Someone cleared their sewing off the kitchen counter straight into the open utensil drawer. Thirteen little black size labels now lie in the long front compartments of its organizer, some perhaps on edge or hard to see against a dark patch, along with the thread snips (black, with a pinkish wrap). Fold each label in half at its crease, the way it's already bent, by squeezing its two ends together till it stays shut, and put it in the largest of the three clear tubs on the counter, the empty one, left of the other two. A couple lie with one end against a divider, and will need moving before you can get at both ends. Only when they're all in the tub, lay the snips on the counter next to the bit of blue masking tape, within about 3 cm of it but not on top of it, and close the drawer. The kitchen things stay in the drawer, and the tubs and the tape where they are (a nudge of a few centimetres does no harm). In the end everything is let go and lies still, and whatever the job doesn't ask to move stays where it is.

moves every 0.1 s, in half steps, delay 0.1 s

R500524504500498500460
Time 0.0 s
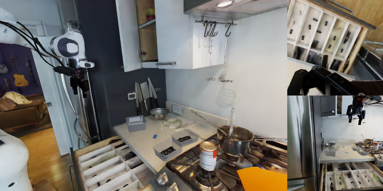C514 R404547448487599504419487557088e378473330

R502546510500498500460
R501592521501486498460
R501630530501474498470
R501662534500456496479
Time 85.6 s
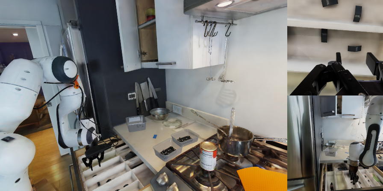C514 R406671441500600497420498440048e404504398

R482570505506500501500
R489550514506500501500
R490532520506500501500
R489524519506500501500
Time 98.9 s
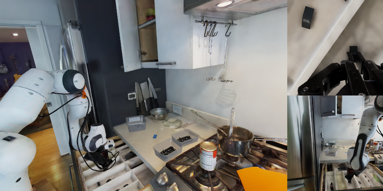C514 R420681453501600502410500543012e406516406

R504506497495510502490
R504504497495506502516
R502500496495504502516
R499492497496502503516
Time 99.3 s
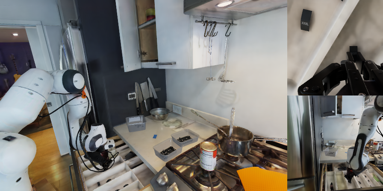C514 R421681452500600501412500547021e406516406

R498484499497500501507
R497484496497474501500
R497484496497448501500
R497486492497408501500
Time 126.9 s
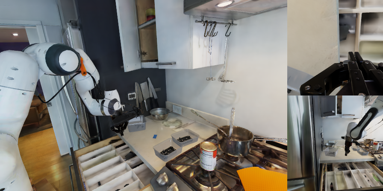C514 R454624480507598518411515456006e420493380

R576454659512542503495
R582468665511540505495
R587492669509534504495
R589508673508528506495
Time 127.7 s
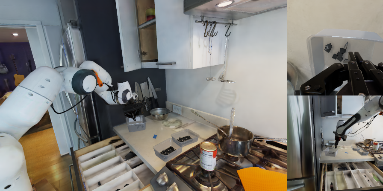C514 R476623519514596524403518484006e425518398

R537582547
R528558529
R521532521
R517516515
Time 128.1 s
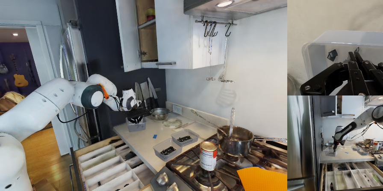C514 R479636523513596525402517486006e428532404

R514504511
R513498511
R512494508
R512492508
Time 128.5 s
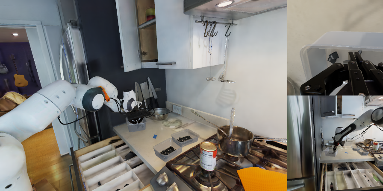C514 R479638524513596525402517487006e428535404

R510494507
R510494507
R507496504
R505498503
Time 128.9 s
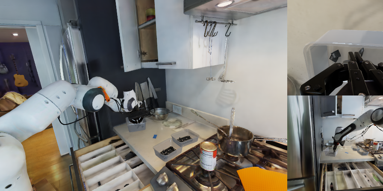C514 R480637524513596525402517485006e428535404

hold
hold
hold
hold
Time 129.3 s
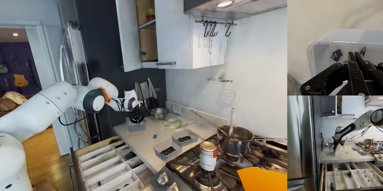C514 R481637525512596525402516485006e428536405

hold
hold
hold
R499498497500502500514
R498498499500502500511
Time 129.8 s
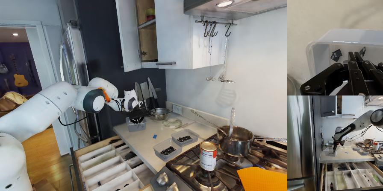C514 R481637525512596525402516485007e428537405

R496476500500502500509
R492454503
R479418488
R464390469
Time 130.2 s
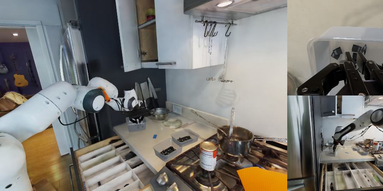C514 R481633526512596526403517485016e427533404

R437392425495500502500
R411406381492498503500
R391442340489494504500
R383470311488492505500
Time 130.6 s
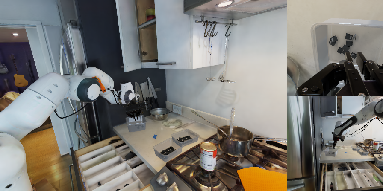C514 R473619520512596525403517482016e425518399

R379500296486488506514
R378518289484482506514
R379532292484478506511
R381540297482474505500
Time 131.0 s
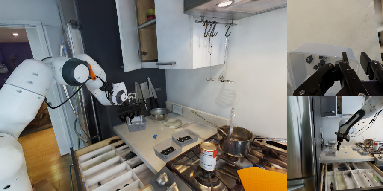C514 R459622496508598517404512475030e420501389

R386548304482472505500
R389552312484470506500
R395558319485470504500
R399564324487470505500
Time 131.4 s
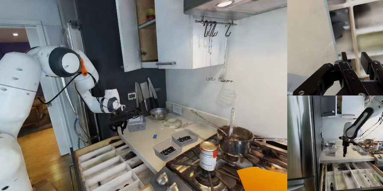C514 R445632473502600508408505462030e417493382

R403572330488474503500
R405578335490476502500
R409588344494480499500
R414596349496484498500
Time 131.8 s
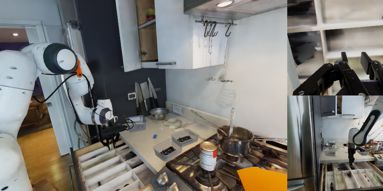C514 R432645451499600500413499451030e416492381

R416610361498490499500
R415622374
R420626399
R426628419
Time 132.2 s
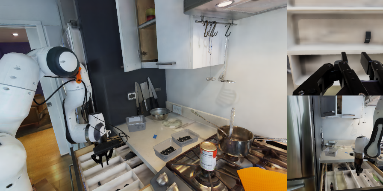C514 R424662433501600499415500448030e414497388

R440612446
R450596465
R464566482
R472544493
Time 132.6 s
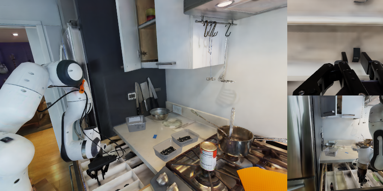C514 R419678426501600498415500447030e410508400

R477526498
R477516498505502503500
R476506495505502504500
R472502493505502504500
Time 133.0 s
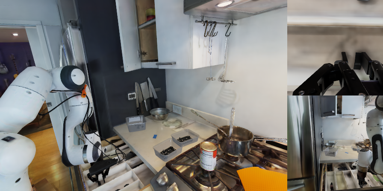C514 R420682427502600498416501446030e410513403

R472500493505504504500
R472498493505504504500
R471498490502504505500
R471498490502504505500
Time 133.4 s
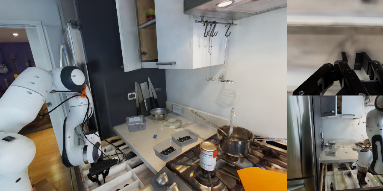C514 R420682427502600499415501447030e409514404

R471498490
R471498490
R476498490
R486498493
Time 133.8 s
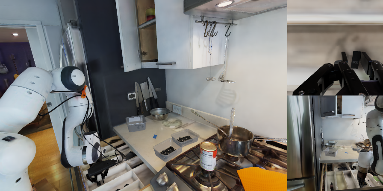C514 R416682426500600500415500448030e409514404

R499496497
R506494501
R508494502
R508494502
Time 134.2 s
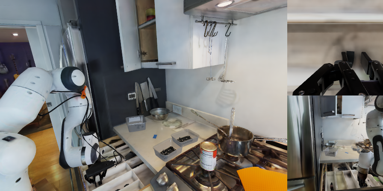C514 R415682426500600499415499448030e409514404

R508494502
R508494502
R506494501
R504496500
hold
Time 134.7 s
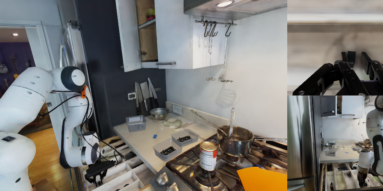C514 R416682426500600500414500448030e410514404

hold
hold
hold
R499500497500498500470
R499502497500498500470
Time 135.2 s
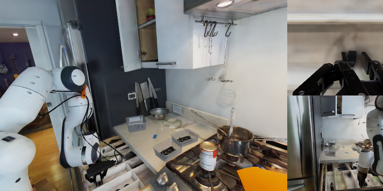C514 R416682426500600500415500448026e410514404

R501502498500498500474
R501502498500498500484
R503498495500526500488
R505496489500554500488
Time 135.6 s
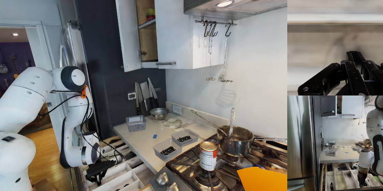C514 R416682426500600500414500449012e410514404

R507496486500584500488
R504496487500604500490
R498496490502614501490
R497496492502618501490
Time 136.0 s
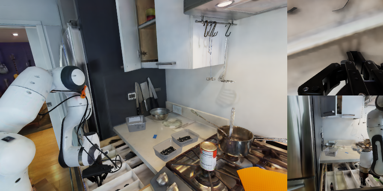C514 R419682423501600499400501492012e410513403

R498498490504608502490
R499498488504598502490
R500500491502568501490
R498500495501540503490
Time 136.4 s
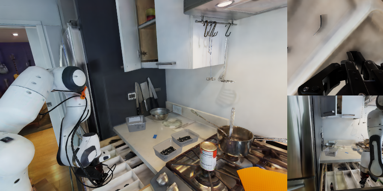C514 R420681421501600499408501538012e411513403

R496500500502522501490
R494500504502514501490
R492498503502512501516
R492496503502510501516
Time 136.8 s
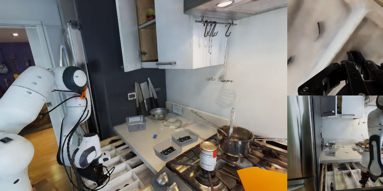C514 R420681421501600499410501544012e412513402

R492488503502506501516
R496480503502504501507
R499480502500478500500
R499484502500452500500
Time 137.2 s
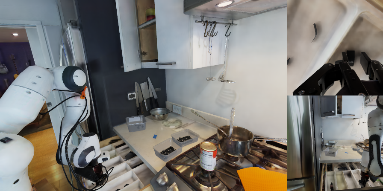C514 R419680421500600500411500545028e411512402

R500490500499412502500
R505496498498382499500
R511500496496360498526
R513500500497350496526
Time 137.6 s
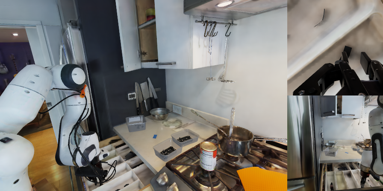C514 R417679422499600501400499496032e412511401

R513504504497348496522
R514508509498350495513
R514512511498372495500
R514518511498390495500
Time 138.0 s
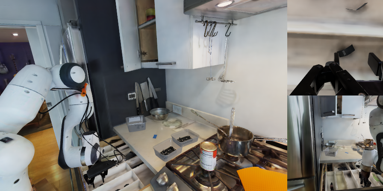C514 R417678422498600502428500431054e412511401

R514526509496428494500
R513532506496456494500
R511534505495476496500
R509534504497484496500
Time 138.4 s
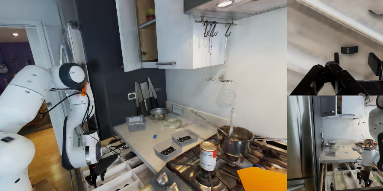C514 R418679422499600501449500414054e412511401

R511528505497488496500
R513524506497490496500
R513520506499490497500
R513518506499490497500
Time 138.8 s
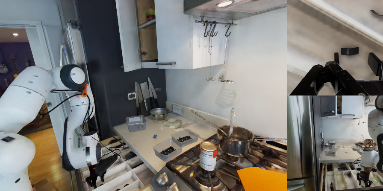C514 R418680422499600500450500414054e412513403

R511518505499490497500
R511518505499492497500
R509516504499494497500
R505512504
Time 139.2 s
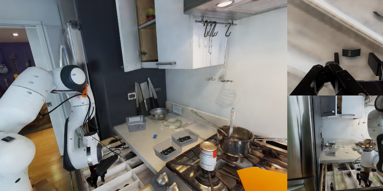C514 R419681422499600500452500412054e411514403

R501508503
hold
hold
R500496500
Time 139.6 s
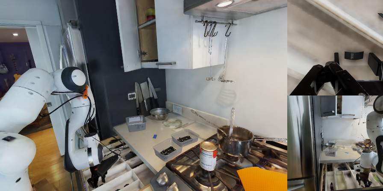C514 R419683423500600500453500412054e411515404

R500496500
R500496500
R500496500
R498496499
R498496499
R498496499
R499496497
R499496497
R499496497500500500460
R499498497500500500460
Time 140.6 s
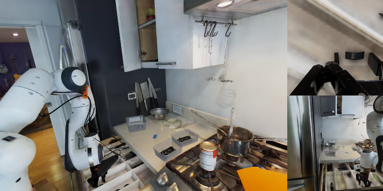C514 R419683423500600500453500412050e411515404

R499498497500500500460
R499494497500500500460
R499494497500500500469
R499496497500500500479
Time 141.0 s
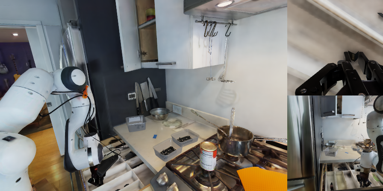C514 R419682423500600500453500412011e411515404

R499496497500500500489
R499496497500500500495
R499496497500500500495
R501496498500500500495
hold
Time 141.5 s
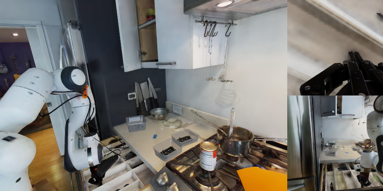C514 R419682422500600500453500412006e411515404

hold
R501476503
R504454506
R513412524
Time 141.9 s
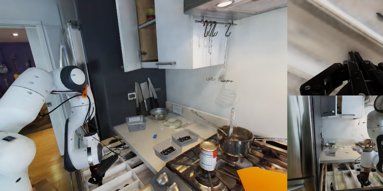C514 R419680423500600501454501411006e412511401

R524378538
R540352564498506499495
R557338579500510500495
R566342592503524504495
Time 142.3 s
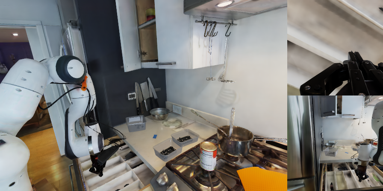C514 R424660435499600502449502414006e418498385

R563356600504534506495
R557376610505548512495
R552390626508558515495
R552400639511568519495
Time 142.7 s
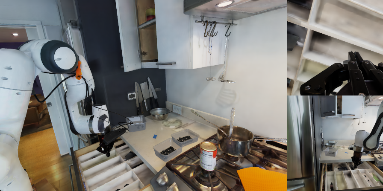C514 R434641448499600506432504426006e420489373

R557406648513576520495
R560414656514586522495
R560420660515590525495
R559432667516590526495
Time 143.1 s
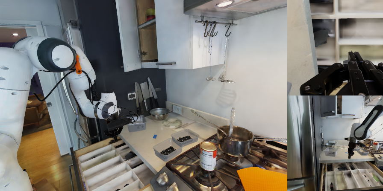C514 R446625467497599516409504459006e420488372

R557446675515588528495
R560464683514584527495
R563478686514580527495
R566500693512570526495
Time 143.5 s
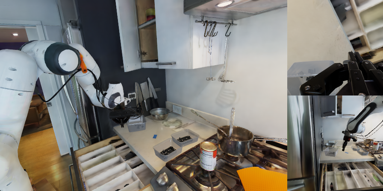C514 R456614490499596527400499501006e422493378

R569518696511560523495
R565556690506544519495
R562586684503532517495
R548616652502520514495
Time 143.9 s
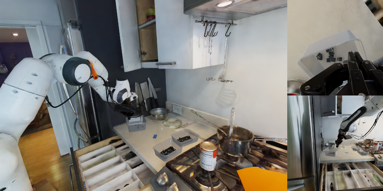C514 R466614512500595532404492525006e426507390

R537630625502512510495
R525620590501508507495
R516600563499506506495
R507572546500504504495
